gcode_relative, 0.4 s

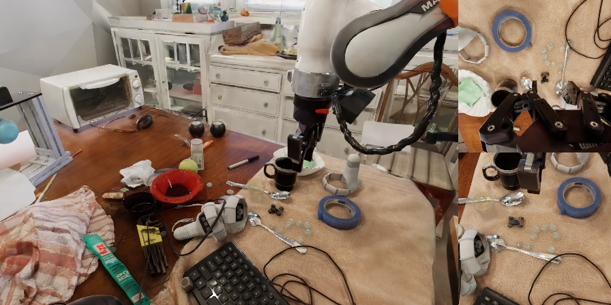R 489 4 193, -1 0 -100, 12 99 0, 54. Camera 362 541 538, 45 -73 -52, -85 -52 0

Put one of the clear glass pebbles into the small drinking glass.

G91 G1 X-17.4 Y10.0 Z-42.4 A-0.2 B0.2 C-11.9 S30.5
